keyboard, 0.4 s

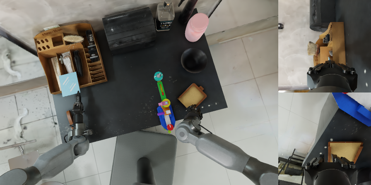R 335 1118 51, 42 82 39, -70 2 72, 26. L -326 1081 130, -6 10 99, 1 100 -10, 4. Camera 1150, 1 99 12, 100 -1 0

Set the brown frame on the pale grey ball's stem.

R> d14 r33 w51 k12 j13 z20 L> a1 r5 x4
